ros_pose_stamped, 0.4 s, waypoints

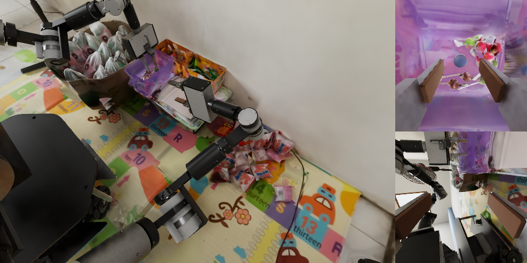R 533 -166 403, -8 95 -30, 3 -30 -95, 68. L 628 121 289, 2 -21 -98, -99 -13 0, 43. Camera 249 -546 916, 37 35 -86, 69 -72 0
right_pose: {position: {x: 0.5332, y: -0.1656, z: 0.4029}, orientation: {x: -0.806, y: -0.035, z: 0.022, w: 0.590}}
right_gripper: {position: 0.0685}
left_pose: {position: {x: 0.6275, y: 0.1210, z: 0.2893}, orientation: {x: 0.746, y: -0.657, z: 0.078, w: 0.070}}
left_gripper: {position: 0.0433}

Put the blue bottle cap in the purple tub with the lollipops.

right_pose: {position: {x: 0.5333, y: -0.1655, z: 0.4030}, orientation: {x: -0.806, y: -0.034, z: 0.022, w: 0.590}}
right_gripper: {position: 0.0686}
left_pose: {position: {x: 0.6208, y: 0.1352, z: 0.3918}, orientation: {x: 0.748, y: -0.657, z: 0.091, w: -0.012}}
left_gripper: {position: 0.0432}
